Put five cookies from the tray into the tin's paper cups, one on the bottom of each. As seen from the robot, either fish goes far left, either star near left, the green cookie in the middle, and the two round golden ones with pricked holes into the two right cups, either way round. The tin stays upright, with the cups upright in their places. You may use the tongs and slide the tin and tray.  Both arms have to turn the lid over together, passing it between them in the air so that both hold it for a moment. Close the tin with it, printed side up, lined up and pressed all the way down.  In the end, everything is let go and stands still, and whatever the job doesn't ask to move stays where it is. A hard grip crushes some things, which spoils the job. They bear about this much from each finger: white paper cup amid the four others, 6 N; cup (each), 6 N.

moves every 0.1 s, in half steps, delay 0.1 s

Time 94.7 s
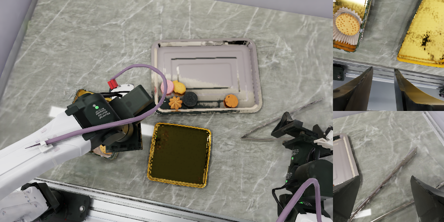C576 R590663284537518591592509461083 L474665266501600509600499506036

L559546510513528501500
L550540512513522501500
L543546511510520500500
L535544513510514498500
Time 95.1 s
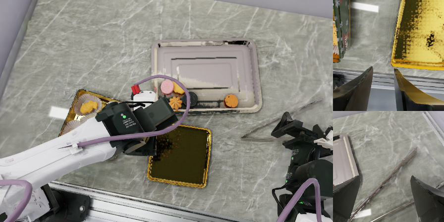C576 R590663284537518591592509461083 L481670265500599512600501494036

L529546512510512498500
L520548508506512501500
L511550502502510502500
L504546501503508504500
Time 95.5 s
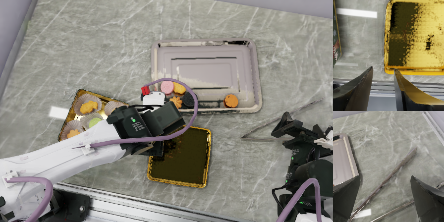C576 R590663284537518591592509461083 L485674267503599516599499490036

L500544500501506504500
L500544500501506504500
L500542498501506504500
L498544498501506504500
